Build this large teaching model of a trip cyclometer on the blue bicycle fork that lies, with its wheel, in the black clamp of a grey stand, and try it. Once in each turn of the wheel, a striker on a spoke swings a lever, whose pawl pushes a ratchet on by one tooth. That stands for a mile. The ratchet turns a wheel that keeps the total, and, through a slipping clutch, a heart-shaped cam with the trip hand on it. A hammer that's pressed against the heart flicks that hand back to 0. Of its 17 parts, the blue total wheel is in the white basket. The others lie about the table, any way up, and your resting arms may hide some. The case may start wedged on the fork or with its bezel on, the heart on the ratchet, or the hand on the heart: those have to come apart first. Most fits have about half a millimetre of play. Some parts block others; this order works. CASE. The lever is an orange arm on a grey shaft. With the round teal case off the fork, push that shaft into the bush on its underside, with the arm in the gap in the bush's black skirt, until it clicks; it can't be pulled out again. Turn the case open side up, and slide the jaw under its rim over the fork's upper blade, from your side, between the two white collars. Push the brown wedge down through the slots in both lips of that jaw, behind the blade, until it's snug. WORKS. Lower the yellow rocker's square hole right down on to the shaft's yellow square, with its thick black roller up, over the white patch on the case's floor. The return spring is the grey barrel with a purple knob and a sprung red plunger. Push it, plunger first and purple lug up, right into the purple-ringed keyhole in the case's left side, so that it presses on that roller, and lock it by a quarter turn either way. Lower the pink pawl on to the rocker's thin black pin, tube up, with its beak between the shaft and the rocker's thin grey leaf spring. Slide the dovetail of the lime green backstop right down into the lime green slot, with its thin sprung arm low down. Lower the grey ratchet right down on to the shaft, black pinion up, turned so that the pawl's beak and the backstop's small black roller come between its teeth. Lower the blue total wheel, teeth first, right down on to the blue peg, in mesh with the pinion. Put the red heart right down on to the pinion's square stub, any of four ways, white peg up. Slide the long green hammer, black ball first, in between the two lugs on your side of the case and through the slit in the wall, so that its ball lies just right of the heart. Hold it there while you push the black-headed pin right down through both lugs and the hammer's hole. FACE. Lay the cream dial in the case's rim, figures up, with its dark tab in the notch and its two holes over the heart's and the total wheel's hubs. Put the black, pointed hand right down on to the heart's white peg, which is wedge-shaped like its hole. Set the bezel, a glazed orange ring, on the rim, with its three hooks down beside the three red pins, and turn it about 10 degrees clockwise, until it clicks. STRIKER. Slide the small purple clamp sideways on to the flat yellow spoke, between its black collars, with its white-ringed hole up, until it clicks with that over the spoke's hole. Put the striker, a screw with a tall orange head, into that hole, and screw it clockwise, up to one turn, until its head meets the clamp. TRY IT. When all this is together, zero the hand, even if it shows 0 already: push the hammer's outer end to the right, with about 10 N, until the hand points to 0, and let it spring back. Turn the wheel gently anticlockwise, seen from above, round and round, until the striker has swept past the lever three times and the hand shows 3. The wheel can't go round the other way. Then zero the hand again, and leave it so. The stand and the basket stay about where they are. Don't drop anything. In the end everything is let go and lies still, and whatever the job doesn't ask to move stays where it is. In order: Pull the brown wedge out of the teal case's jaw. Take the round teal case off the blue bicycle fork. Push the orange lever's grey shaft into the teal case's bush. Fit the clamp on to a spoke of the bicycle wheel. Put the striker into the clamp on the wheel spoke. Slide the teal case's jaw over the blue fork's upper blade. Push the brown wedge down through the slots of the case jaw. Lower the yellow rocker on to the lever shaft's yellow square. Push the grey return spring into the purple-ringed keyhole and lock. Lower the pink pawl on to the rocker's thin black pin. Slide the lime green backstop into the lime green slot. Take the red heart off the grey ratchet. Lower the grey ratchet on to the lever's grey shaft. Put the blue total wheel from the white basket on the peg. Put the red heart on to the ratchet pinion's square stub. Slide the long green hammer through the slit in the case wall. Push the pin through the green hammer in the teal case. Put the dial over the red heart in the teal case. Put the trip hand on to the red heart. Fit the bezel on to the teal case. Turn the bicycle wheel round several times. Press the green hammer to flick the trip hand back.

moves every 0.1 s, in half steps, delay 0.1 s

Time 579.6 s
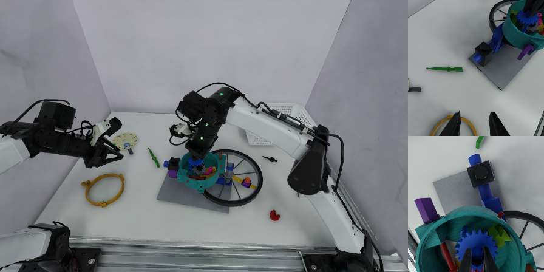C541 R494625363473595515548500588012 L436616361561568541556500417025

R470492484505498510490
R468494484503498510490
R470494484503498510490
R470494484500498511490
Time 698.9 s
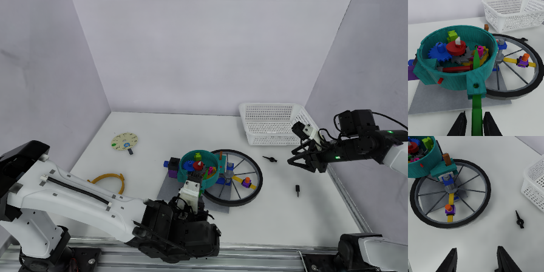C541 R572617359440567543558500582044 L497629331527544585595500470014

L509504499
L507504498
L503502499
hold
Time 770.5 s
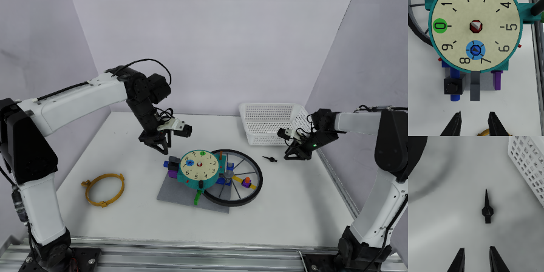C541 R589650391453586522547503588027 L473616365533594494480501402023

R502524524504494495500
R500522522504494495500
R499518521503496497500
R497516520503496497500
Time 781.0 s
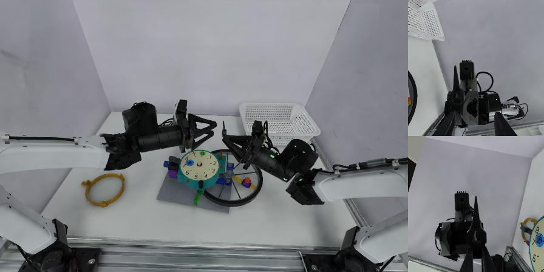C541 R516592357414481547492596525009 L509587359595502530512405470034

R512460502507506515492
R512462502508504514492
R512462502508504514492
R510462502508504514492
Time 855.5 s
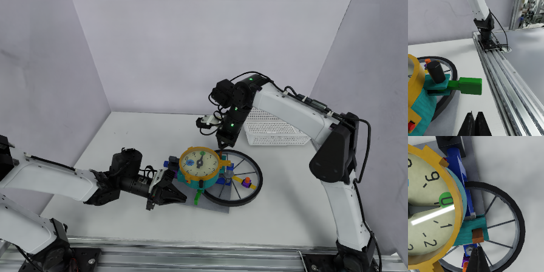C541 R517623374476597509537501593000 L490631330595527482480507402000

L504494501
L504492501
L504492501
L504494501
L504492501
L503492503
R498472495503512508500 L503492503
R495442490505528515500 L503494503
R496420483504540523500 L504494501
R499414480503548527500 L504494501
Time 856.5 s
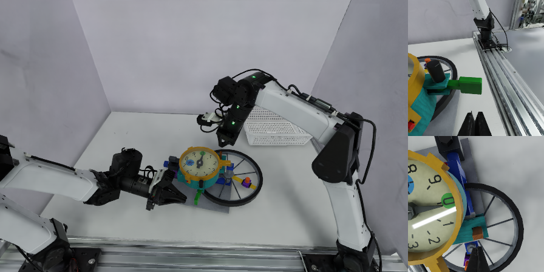C541 R517618374473596512542500591000 L490631330595527482480507402000

R499438474496552526500 L501494503
R498466471489554524500 L501496503
R498494471483554522500
R497504475483556522500
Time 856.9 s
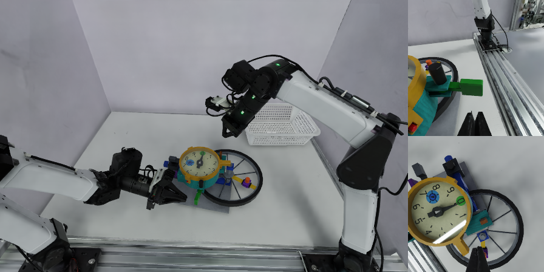C541 R518604369464591520561506579000 L490630330595527483480507402000

R497510475483556523500
R496508477485556524500
R495508479484556526500
R495512479484556526500
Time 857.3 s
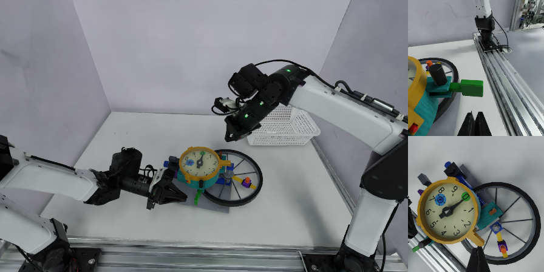C541 R519604364460589522576519562000 L490630330595526483480508402000

R498524478482556525500
R500530478480556525500
R504538478480556525500
R505542481480556525500
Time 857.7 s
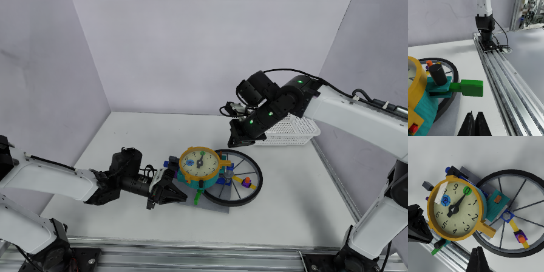C541 R520605358455586525586533540000 L490630330595526483480508402000

R508550479479554526500
R508552479479554526500
R507560481479554526500
R505562481481554529500
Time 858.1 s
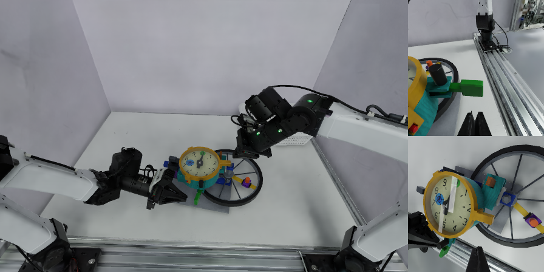C541 R524610353452584527588545515000 L490630330595526483480508402000

R505572481481554529500
R504578482481554529500
R503584486482550530500
R501588492483546528500
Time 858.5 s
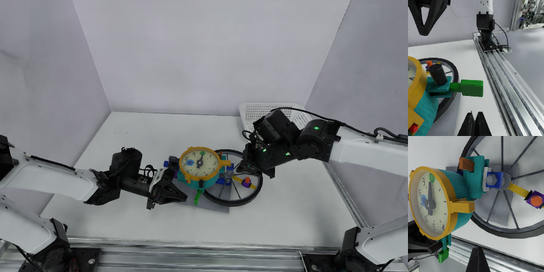C541 R527620348449581529582556490000 L490630330595526483480508402000

R500586496486540525500
R501574498490534522500
R501558498495528519500
R503546499496522518500
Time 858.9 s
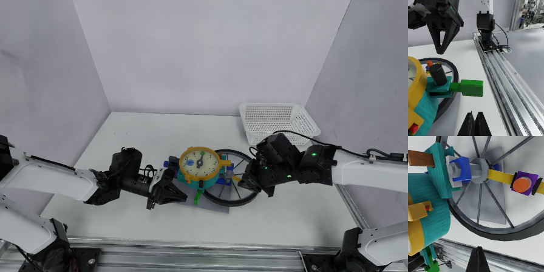C541 R529632345446579531574561472000 L490630330595526483480508402000

R503540499497518514500
R502536501498516510500
R503536499497512507500
R503536499498510506500
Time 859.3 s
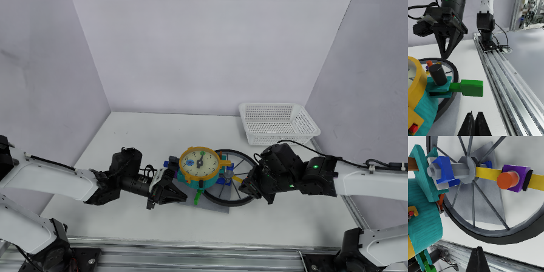C541 R530636344443575534567566465000 L490630330595526483480508402000

R505536498497510503500
R505536498497510503500
R508536497497510501500
R506532496497508501500
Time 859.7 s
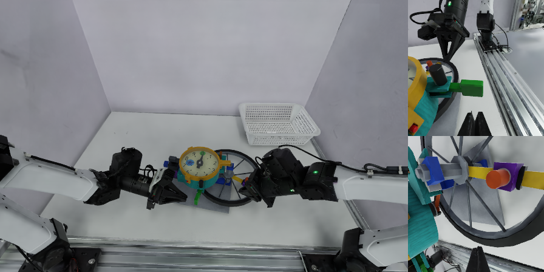C541 R531639343442574534564567462000 L490630330595526483480508402000

R505528498498506499500
R504522501
R504522501
R504524500
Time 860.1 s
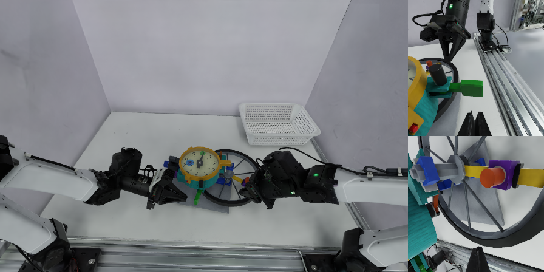C541 R531639343441573535562568461000 L490630330595526483480508402000

R506524500
R506524500
R504518500
R502514501
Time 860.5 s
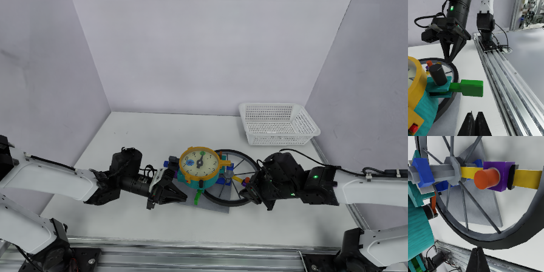C541 R531641343442573536562568460000 L490630330595526483480508402000

R500510500
R500506500
hold
hold
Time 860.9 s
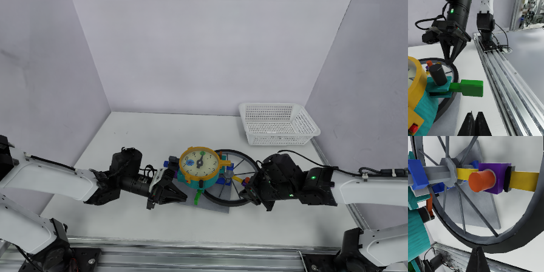C541 R531642343443574536562567460000 L490630330595526483480508402000

hold
R483522511
R464544521
R455556528
R468544528
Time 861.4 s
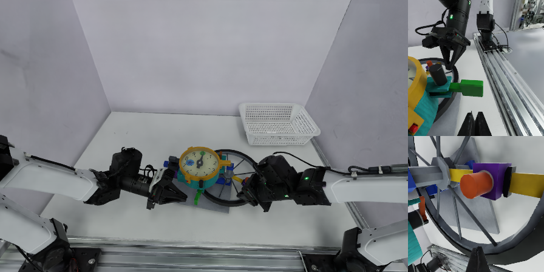C541 R530647344445576535564565459000 L490630330595526483480508402000

R485524529506500507500
R522514521
R547510518
R570510524
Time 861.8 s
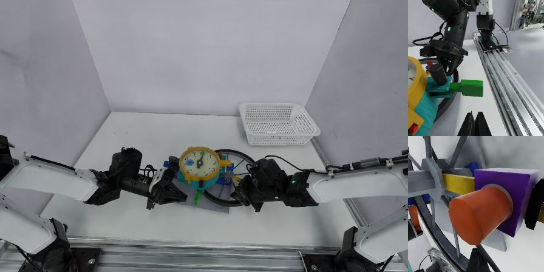C541 R526651348442573537561568460000 L490630330595526483480508402000

R580508526
R574506530498494495500
R565504531497492497500
R554502538497490497500
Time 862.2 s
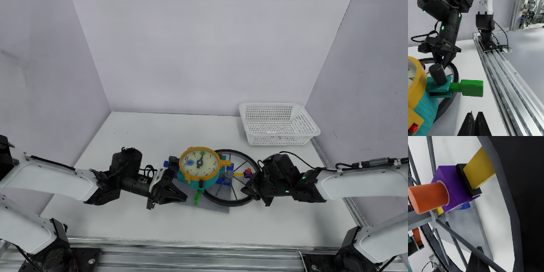C541 R539652356444573539560568458000 L490630330595526483480508402000

R547500541499488497500
R533498549499488497500
R526500557497488497500
R518502565495492496500
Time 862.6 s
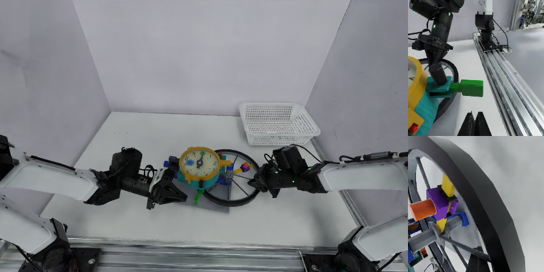C541 R544652362443572539560569460000 L490630330595526483480508402000

R513502567495492496500
R503502565495494496500
R495502564497494497500
R484500560497496497500
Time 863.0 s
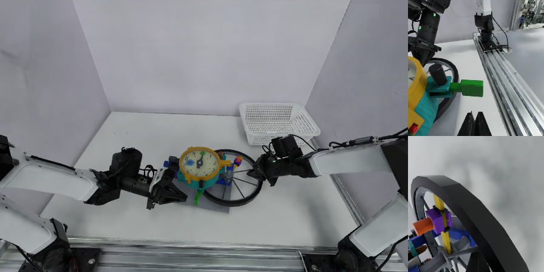C541 R544652373443573538561569460000 L490630330595526483480508402000

R477498562
R467496558
R460494555
R450492547
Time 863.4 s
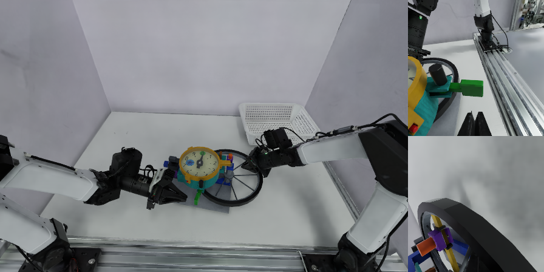C541 R540653383443573537562568460000 L490630330595526483480508402000

R446492542
R446490531
R448486523
R451484518
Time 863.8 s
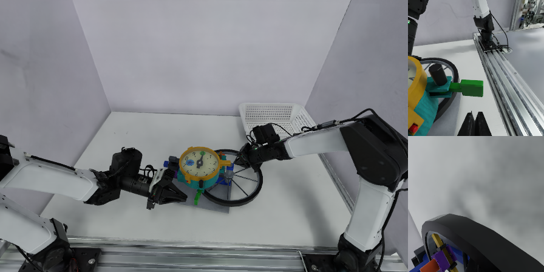C541 R533654388445575537563566460000 L490630330595526483480508402000

R449482515
R480458501
R513436488
R537422465
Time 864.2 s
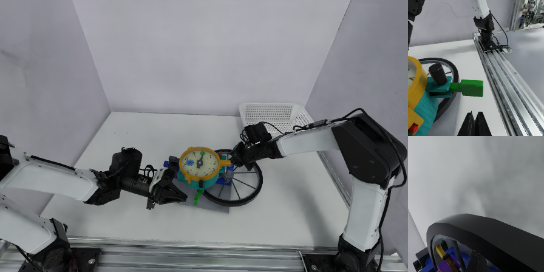C541 R527654389445575536564566460000 L490630330595526483480508402000

R545410444
R545424442
R544454429
R540478421494498500500
